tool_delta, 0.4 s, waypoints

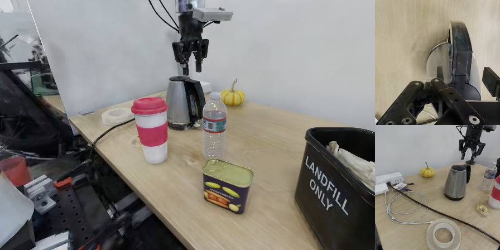R 13 118 642, 1 100 2, -73 2 -69, 58. Camera 336, -2 45 89, 100 3 0

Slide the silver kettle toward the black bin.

R493505559498501500499
